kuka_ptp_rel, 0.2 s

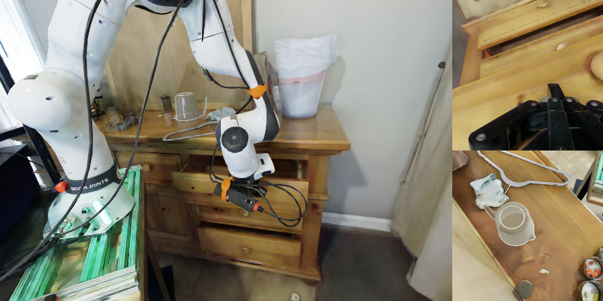R joints 0 37 -1 -133 107 155 -141, 455 14 -170, 27 39 -88, -61 78 16, 0. Camera 202 -590 352, 24 86 -45, 94 -32 -9

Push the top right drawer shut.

PTP_REL {A1 0.63, A2 1.77, A3 1.10, A4 2.58, A5 2.20, A6 -1.14, A7 -0.72}
GRIP(0.4)
